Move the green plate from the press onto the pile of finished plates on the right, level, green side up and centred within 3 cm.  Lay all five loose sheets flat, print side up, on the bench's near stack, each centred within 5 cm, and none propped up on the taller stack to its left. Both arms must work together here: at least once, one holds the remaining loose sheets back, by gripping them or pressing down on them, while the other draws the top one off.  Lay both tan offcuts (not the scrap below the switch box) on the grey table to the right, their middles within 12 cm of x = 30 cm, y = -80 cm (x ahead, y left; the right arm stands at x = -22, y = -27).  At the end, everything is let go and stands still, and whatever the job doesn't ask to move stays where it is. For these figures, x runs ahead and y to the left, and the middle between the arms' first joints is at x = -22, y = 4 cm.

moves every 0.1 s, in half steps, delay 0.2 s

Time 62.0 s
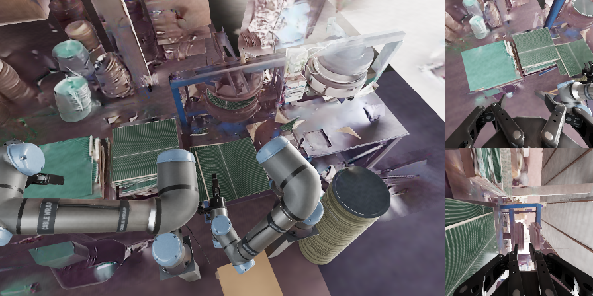C558 R492780377491500600500400500030 L355691334502595531600499495088

R637652435500526500500
R639640445500526500500
R636630453500524500500
R614604464502520500500
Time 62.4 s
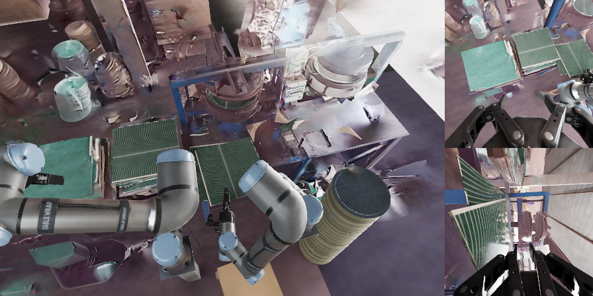C558 R507799368502501600500400501030 L355691334502595531600499495088

R580570477502514498500
R550542487502508498500
R527522494
R514510498
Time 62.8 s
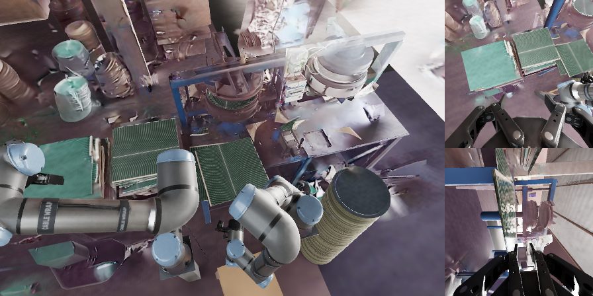C558 R520811364510500599500400500030 L355691334502595531600499495088

R506504499
R504502501
hold
hold
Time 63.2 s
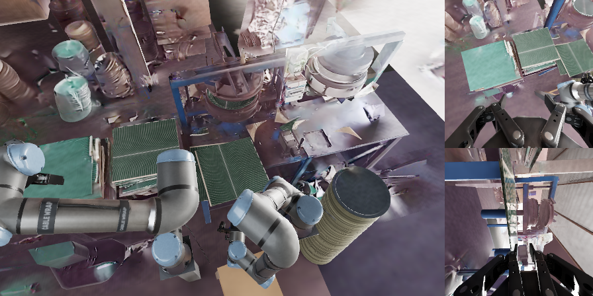C558 R522812363511500599500400500030 L355691334502595531600499495088

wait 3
R502510502
R505518507
R507528511
R510536514
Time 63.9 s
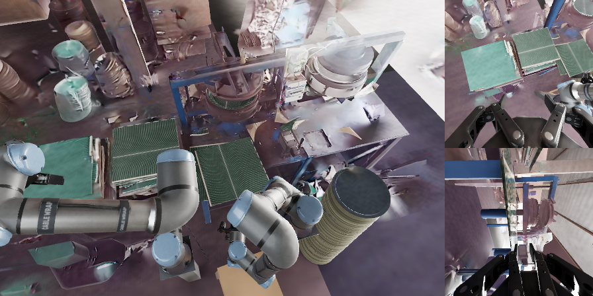C558 R522813363511500599500400500030 L355691334502595531600499495088

R510538518
R509540521
R504534529
R501526536
